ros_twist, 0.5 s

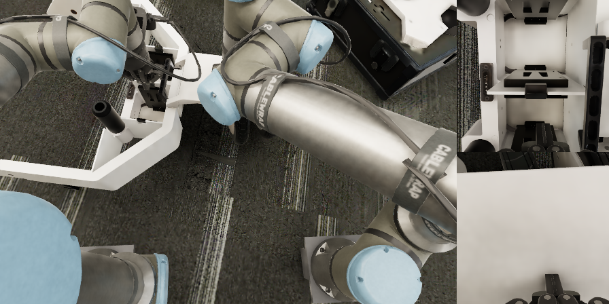R 454 -58 338, 0 0 -100, -16 -99 0, 0. L 495 186 308, 0 0 -100, -16 -99 0, 0. Camera 81 -8 945, 31 -3 -95, -4 -100 2

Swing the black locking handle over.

right_twist: {linear: {x: 0.000, y: 0.000, z: 0.000}, angular: {x: 0.00, y: 0.00, z: 0.00}}
right_gripper: {position: 0.000}
left_twist: {linear: {x: 0.008, y: -0.050, z: 0.001}, angular: {x: 0.00, y: 0.00, z: 0.00}}
left_gripper: {position: 0.000}
